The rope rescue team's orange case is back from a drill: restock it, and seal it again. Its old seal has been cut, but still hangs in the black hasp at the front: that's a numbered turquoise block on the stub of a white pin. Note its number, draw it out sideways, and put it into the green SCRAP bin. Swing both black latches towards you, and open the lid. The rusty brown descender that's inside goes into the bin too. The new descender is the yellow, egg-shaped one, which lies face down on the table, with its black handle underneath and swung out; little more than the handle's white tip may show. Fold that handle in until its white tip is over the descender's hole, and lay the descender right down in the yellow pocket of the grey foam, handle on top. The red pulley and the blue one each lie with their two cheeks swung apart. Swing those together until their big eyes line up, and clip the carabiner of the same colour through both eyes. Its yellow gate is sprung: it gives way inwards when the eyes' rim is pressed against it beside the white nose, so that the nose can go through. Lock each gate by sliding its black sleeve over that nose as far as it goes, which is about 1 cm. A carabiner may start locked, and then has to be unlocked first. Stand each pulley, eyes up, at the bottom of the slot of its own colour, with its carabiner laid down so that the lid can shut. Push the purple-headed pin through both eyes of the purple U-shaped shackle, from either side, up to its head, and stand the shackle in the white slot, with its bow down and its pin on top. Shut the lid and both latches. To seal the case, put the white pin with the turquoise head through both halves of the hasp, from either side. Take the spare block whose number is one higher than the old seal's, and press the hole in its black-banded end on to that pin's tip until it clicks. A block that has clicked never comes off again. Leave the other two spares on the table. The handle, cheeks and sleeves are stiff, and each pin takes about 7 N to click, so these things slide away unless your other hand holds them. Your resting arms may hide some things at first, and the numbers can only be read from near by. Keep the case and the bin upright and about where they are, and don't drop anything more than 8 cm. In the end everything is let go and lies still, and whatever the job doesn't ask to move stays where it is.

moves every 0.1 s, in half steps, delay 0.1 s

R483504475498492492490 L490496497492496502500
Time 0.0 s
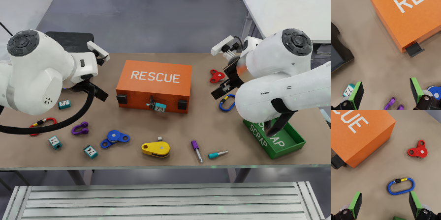C549 R546646402478585548575483564081e600537281 L440651398517587546585511449081e397538276

R464508452495484484490 L478494493482492503500
R459506442495484482492 L474488495478492503500
R460502452495484484490 L476486495480492503500
R456508456495482484490 L476492493480490503500
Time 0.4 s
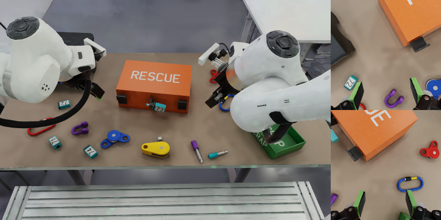C549 R538648391483589543564477573069e599537277 L435650397512593535588506453081e396538275

R450508457495484484492 L476490495480490503500
R446508467495484484490 L476488497480492503500
R441510475495482484490 L476492495480490505500
R439512481493482486492 L478494495482490505500
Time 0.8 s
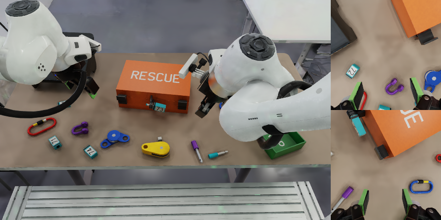C549 R529649384487591538553473581055e597537277 L430648395509597523591502458081e396538275

R436512491493482486490 L488494499490496503500
R434510503493482484490 L496496502
R433510509493482484492
R435510519491482485493
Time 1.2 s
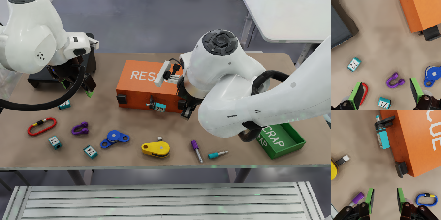C549 R513652382493595531536473590041e591538288 L428647395506598517592501460081e397538277

R439506525491482485493
R443506527493484488495
R463504516496490492500
R475504515496490494500
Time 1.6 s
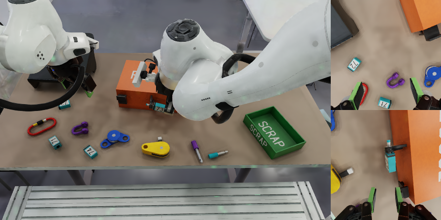C549 R502654387498597526523476594034e586540301 L428647395506598517592501460081e397538277

R477502515496490494500
R471502521494492494500
R477504517496494494500
R483500511498494496500
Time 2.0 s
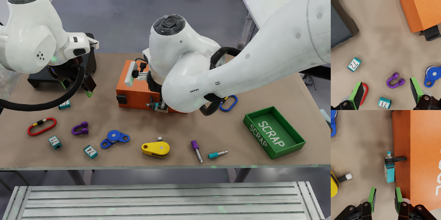C549 R498655390500597523517478596034e583542307 L428647395506598517592501460081e397538277

R486500507498494498500
R488502507498496498500
R487502509498496496500
R485502509498494496500
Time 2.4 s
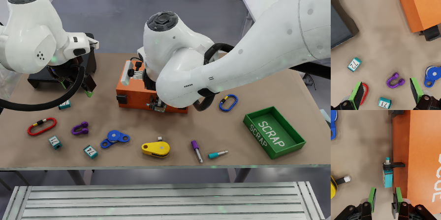C549 R496655391501598522513478597034e581544310 L428647395506598517592501460081e397538277

R488500507
R494500506
hold
hold
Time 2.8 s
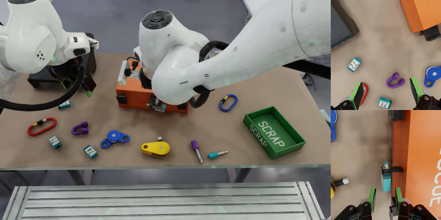C549 R494655392502598521511479597034e580545312 L428647395506598517592501460081e397538277

hold
R502518504
R502530508
R501536512500500498500
R502518508
R498510504
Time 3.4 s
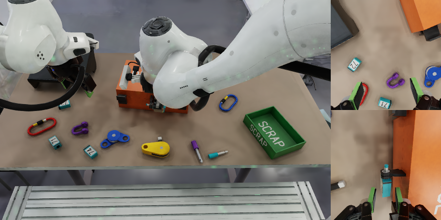C549 R495661394503598521510479597034e579547315 L428647395506598517592501460081e397538277

R500510502
R502516504
R500516506
R500516504
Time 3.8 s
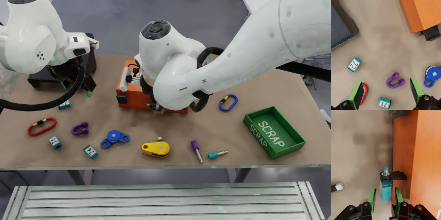C549 R495663394503598521510479597034e579547317 L428647395506598517592501460081e397538277

R500516504
R500512504
R500506502
hold
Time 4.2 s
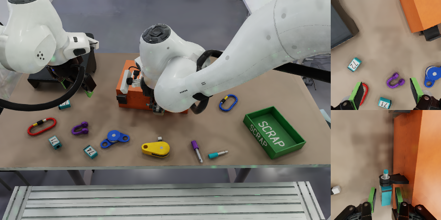C549 R495666395503598521510479597034e578548318 L428647395506598517592501460081e397538277

R500500500500500500466
R500500502500500500466
R500500502500500500469
R500500500500500500478
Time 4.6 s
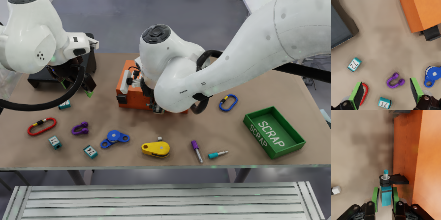C549 R495666395503598521511479597017e578548318 L428647395506598517592501460081e397538277

R500500500500500500484
R500500500500500500484
R512502499500500500484
R522504499
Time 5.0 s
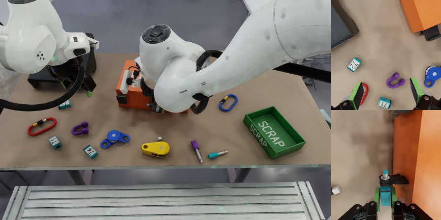C549 R495666395503598521511479597017e578548318 L428647395506598517592501460081e397538277

R532506498
R532504496
R532506496
R532508496
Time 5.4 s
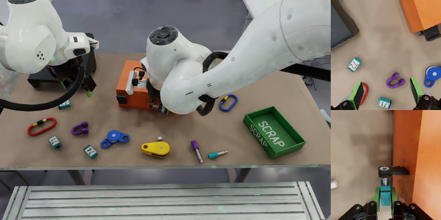C549 R500666395503598521510479597017e580547316 L428647395506598517592501460081e397538277

R520508497
R512508497
R507484484 L530504504490492501490
R505460472 L560510509480484503490
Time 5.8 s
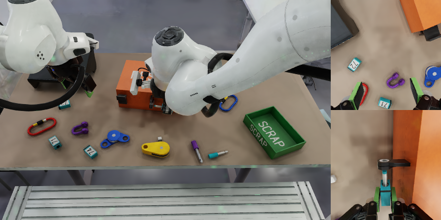C549 R502666394503598521510478597017e581546314 L429648395506598516592501461079e397538278

R501456474 L557506513482488503493
R506460464 L549506515484488503490
R512468459 L548504507480482503490
R512470465 L550504505484488503491
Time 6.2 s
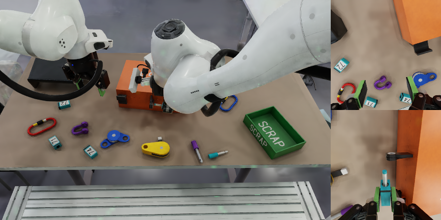C549 R503658388503598521511479597017e584542306 L441649396503600501596498473061e402539290

R530482462 L547506512486490503490
R548502460 L534504506486488503490
R563502453498502502490 L552502507482488505490
R538492470 L538504508490492503500
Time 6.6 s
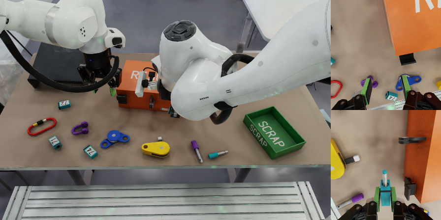C549 R511655379503598520511479597017e587539297 L451651398500599490598498481050e406542300

R539498478496504500490 L532504508490492503500
R553504481492510498490 L534502506488488505500
R574502472490512497490 L554504509482488507500
R545494480496506500490 L538506510490492505500
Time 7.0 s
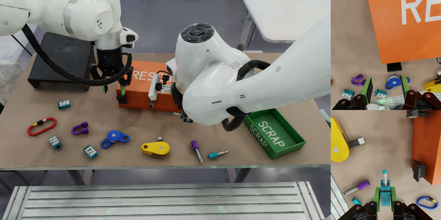C549 R522655375506599516517484597017e591538289 L459652399498598480599500488051e409545307

R543498484496506500490 L508498504
R557504487492510498490 L492492498
R577502484490512495490 L496496496
R545496488496506498490
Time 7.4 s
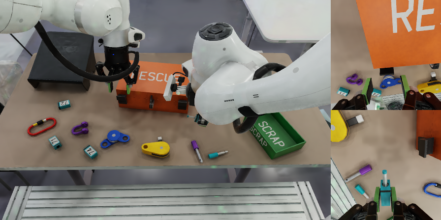C549 R533655372508599511523488597017e594537283 L460652400497598479599500490051e411547311

R541500490496508498490
R557504491492512498490
R578504494490512497490
R546500494496506500490
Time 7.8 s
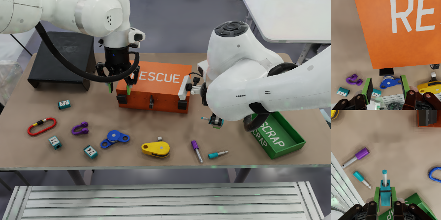C549 R545656371510599505530492595017e596537279 L460652400497598479599500490051e411547311

R542502494496506498490
R556504497494510496490
R578504502492514496490
R548502501496508498490
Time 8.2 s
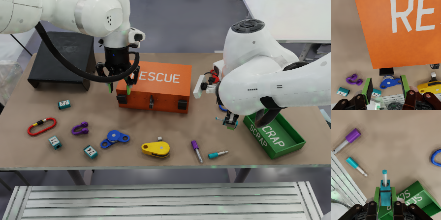C549 R554656371512599501535494594017e598537277 L460652400497598479599501490051e411547311

R542504500494506496490
R556506505494510494490
R577508512492512494490
R546506508496506498490
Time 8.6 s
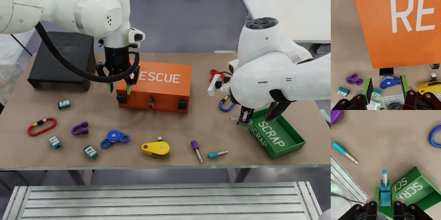C549 R565657372515599496541497591017e599537277 L460652400497598479599501490051e411547311

R540510510496506498490
R551512517496508496490
R573518526494510496490
R541510518496504498490
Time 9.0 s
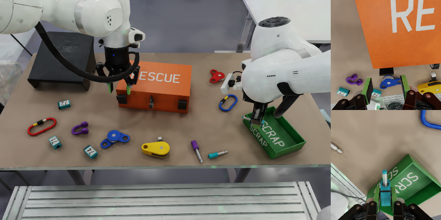C549 R578660375517598491547500588017e599537281 L460652400497598479599501490051e411547311

R529512526
R534520534
R548528543
R530520530
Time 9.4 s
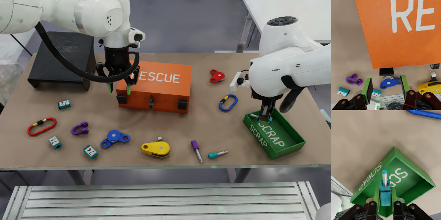C549 R586664382517598491548500588017e598537287 L460652400497598479599501490051e411547311

R507520510
R500526500
R500536500
R502528502
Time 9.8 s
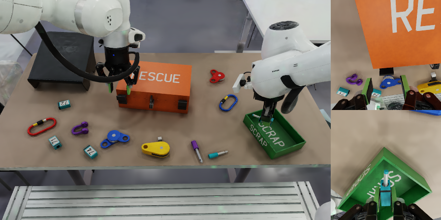C549 R587669383517598491547500588017e598537292 L460652400497598479599501490051e411547311

R502518500
R502514498
R500516500
R500516500
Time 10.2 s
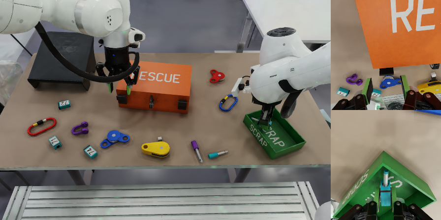C549 R587672383517598491547500588017e598538296 L460652400497598479599501490051e411547311

R502516500
R502514500
R502508500
hold
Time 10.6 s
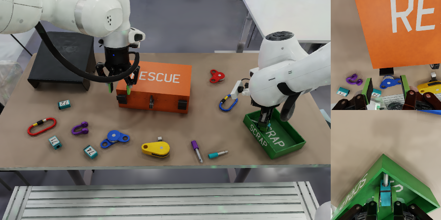C549 R587675383517598491547500588017e598538297 L460652400497598479599501490051e411547311

hold
hold
R502500500500500500514
R500500500500500500513
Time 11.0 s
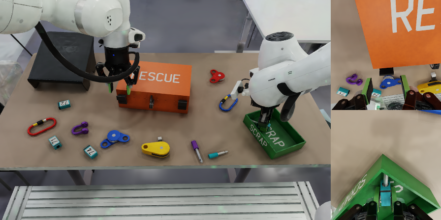C549 R587675383518598491547500588017e598538298 L460652400497598479599501490051e411547311

R500500498500500500513
R500500498500500500506
R500470500
R500440500
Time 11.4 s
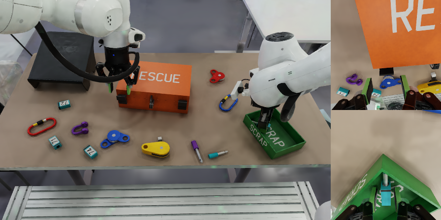C549 R587674383518598491547500588030e598538297 L460652400497598479599501490051e411547311

R482424499500510500500
R466434500500522502500
R466462502498520502500
R460470506498520502506
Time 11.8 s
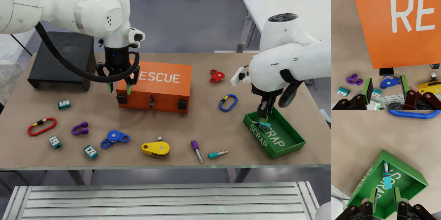C549 R582660384516598490557499582030e598537289 L460652400497598479599501490051e411547311

R446470507500526502506
R442472507500524502500
R444478507498524502500
R441484509500528502500
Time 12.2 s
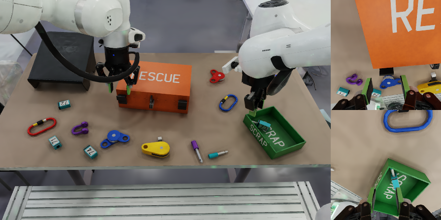C549 R572655385513598488571499570036e597537290 L460652400497598479599501490051e411547311

R441486509500524502500
R442486507498524502506
R439488509498528502506
R439490511498522500505
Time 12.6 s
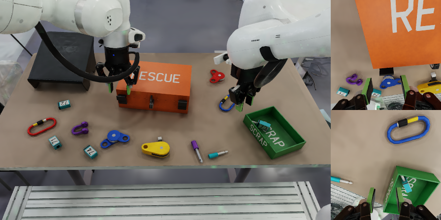C549 R560652387509599486584500555042e595538294 L460652400497598479599501490051e411547311

R437492509498524500500
R437492511498528502500
R439492509498522502500
R440496507496524500507
